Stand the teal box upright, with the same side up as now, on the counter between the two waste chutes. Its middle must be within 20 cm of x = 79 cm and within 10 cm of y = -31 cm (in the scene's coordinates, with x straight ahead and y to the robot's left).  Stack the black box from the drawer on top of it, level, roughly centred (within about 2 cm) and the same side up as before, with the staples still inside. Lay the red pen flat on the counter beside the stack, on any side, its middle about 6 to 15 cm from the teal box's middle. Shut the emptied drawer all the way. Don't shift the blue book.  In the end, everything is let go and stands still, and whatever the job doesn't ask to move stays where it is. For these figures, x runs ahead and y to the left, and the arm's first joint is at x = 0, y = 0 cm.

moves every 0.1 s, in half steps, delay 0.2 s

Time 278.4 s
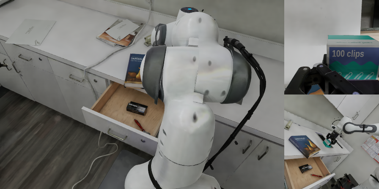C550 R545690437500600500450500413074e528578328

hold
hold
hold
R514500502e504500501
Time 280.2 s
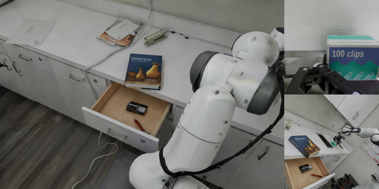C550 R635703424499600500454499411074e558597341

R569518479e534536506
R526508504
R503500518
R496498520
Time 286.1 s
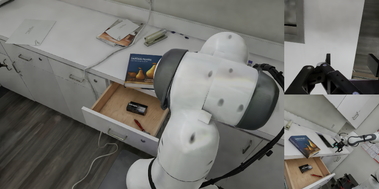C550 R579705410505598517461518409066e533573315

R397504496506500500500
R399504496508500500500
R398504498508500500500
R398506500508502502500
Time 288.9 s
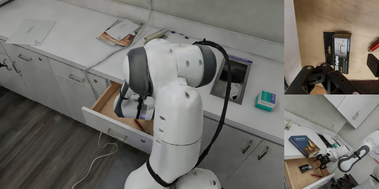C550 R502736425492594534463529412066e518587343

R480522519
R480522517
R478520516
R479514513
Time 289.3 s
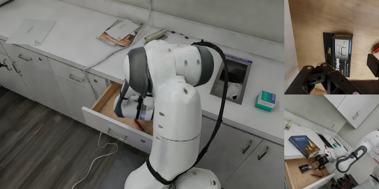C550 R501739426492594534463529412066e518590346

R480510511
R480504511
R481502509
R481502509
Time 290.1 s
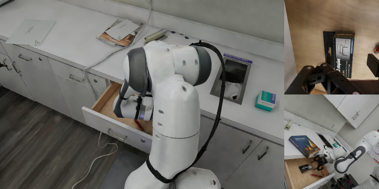C550 R500741428491594534462529412066e517592348

hold
hold
hold
hold
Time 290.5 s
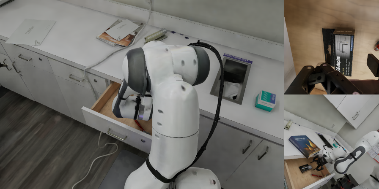C550 R498741428491594534462528412066e517593349

R501516504504496499500
R501530511507496498500
R502534509507496498500
R501538511
R500534513
R500528515
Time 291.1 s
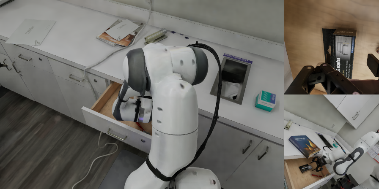C550 R498744429491593537463531412066e517595352

R500524515
R500518513
R503516511
R503516511
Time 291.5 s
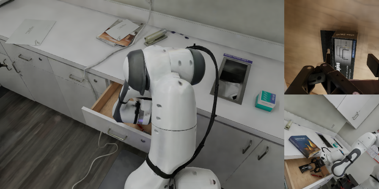C550 R497748430491592537463531413066e516599355

R503518511
R503514509
R504510507
R505506506
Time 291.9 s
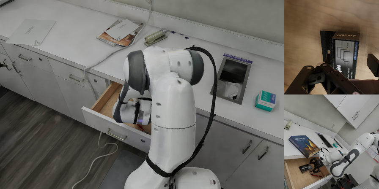C550 R497751431491592537463531413066e516601357

R505502504
R504500501
hold
hold
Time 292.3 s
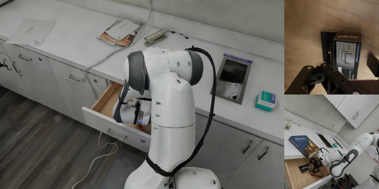C550 R497752432491592537463532413066e516602358

hold
hold
R500500500498500499460
R500500500498500499460
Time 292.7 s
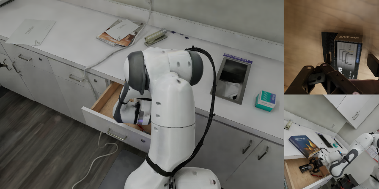C550 R498752432491592537464532412066e516602358

R500500500498500499460
R499500498498500499460
R498502493498500499460
R497502495498500499460
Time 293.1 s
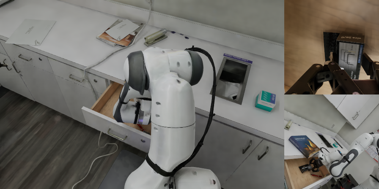C550 R498751433491592538464533412046e516602358

R497502495498500499460
R498502493
R498502493
R498502493
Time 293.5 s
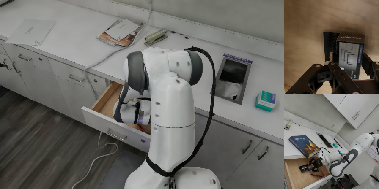C550 R498752433491592538465533412046e516602358

R498502493
R498502493
R498502493
R498502493
R498502493
R497502495
R497502495
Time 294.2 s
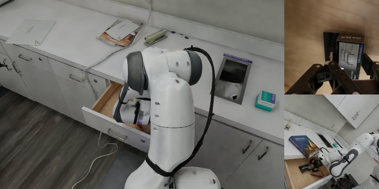C550 R498752433492592538464533412046e516602358

R499502496
R499502496
R499502496
R499502496
R499502496
R499502496
R499502496
R499502496
R499502496
hold
R503474484
R504446472
R511406457
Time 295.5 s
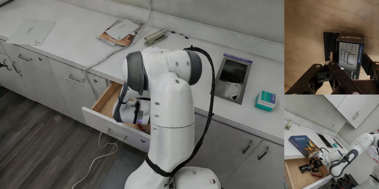C550 R498752432492592537464532412046e516601357

R516366455
R524334457508502500490
R523356473508504500490
R528352471508504500490
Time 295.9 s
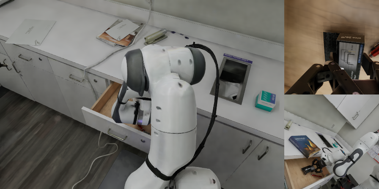C550 R497745424491594533466528410046e516594350

R537348474508504500490
R545334474510504501490
R541364487510504501490
R559358497513504500490
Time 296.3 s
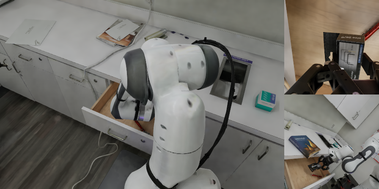C550 R498728418491594532466527410046e517581334

R574354506511502497490
R584342513511502497490
R570370517512502495490
R573364516514502496490
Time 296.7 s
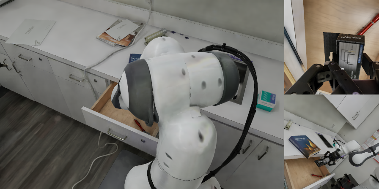C550 R504712414489594532465526410046e519573316

R556400515512502495490
R545428518511502497490
R535450521511504497490
R528464523511504497490
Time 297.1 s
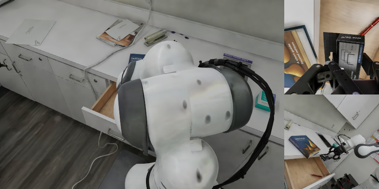C550 R510698414490594532465527410046e517570301

R526470525511504497490
R527468527511504497490
R523470526511502497490
R516476522509502498490
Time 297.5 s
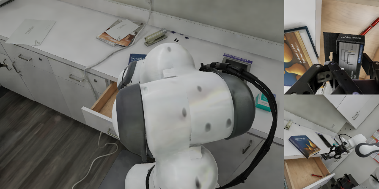C550 R511697413490594533465528411045e517570299

R507484517506502500490
R501494511
R498500506
R499504502
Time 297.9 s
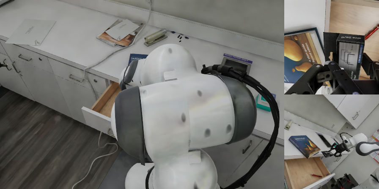C550 R514693416491592537464532412045e517570297

R498504501
R498504501
R498504501
R498504501
R498504501
R498504501
R498504501
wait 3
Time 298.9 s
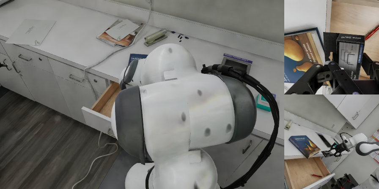C550 R514693416491592537464532412045e517570297

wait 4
R506498506e503500505
R530494524498500501490e509502519
R570490551496504505490e521504542
R627488578496506507490e537506570
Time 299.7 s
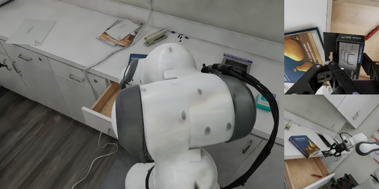C550 R514693417491592538464532412045e517570298

R686488596495508511490e557514595
R744492603494510513490e575522611
R688500576493506510490e559520589
R716506568495506509490e572530595
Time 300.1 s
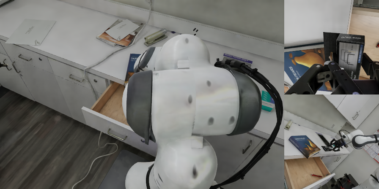C550 R533690427490592539460532414045e522571305

R754510550496506507490e589540594
R698506535498504508490e573532570
R749508513498504506490e592544570
R784512486499504504490e604554565
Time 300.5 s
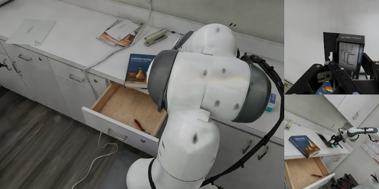C550 R569689436490592538455530416045e532574317

R716508484e581544550
R747512458499502502490e593554545
R753516432498500499490e599560540
R764516409499498498490e605566532
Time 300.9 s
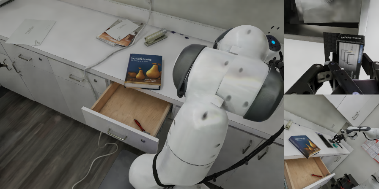C550 R605690434492592539452531418045e544579325

R691512428e579552522
R664512429498498499490e573550516
R626508442496496499490e559544514
R592504457e545536510
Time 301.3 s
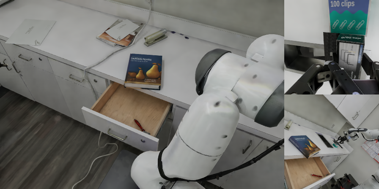C550 R645693419496592539452532419045e558588329

R556500473e530524505
R524498489
R505496497
R498496499
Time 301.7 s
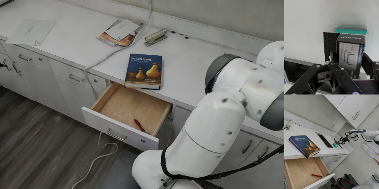C550 R659694412498593538454533418045e564592330

R497496497
R497496495
R502498494
R502500492
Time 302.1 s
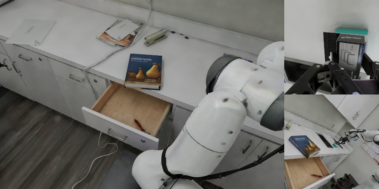C550 R659694413497593538454532417046e565593331

R502500494
R501502498
hold
hold
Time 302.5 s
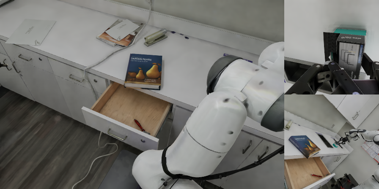C550 R660694412496593537454531417046e565593330

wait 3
R503510505
R506522508
R506526508
R506526508
R506516506501500498523
R506508506501500496523
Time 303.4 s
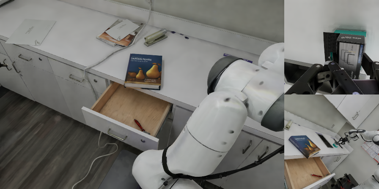C550 R660696412495593537453530417046e566594331

R505500506503500497523
R505500504501500496515
R504504501501500496507
R502506501
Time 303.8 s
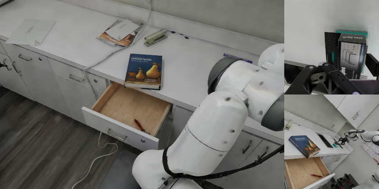C550 R660697413495593537453531417065e567595332

R502506499
R501506498
R499506496
R497506495
